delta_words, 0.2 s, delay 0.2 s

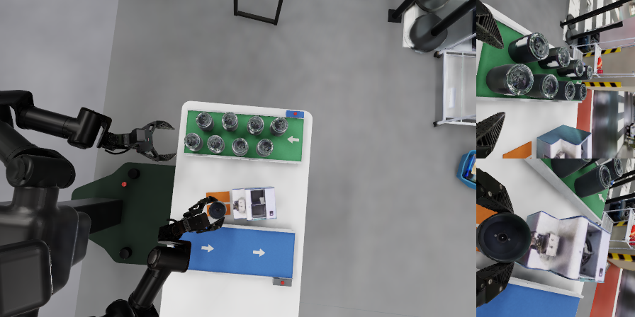R -78 1181 -115, 66 72 24, 34 0 -94, 69. L -241 1128 156, 82 57 9, 11 0 -99, 94. Camera 1283, -1 100 8, 100 1 0

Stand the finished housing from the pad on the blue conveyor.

R right 10 up 32 near 35 cw 2 close 41 L right 16 down 14 away 2 tipaway 0
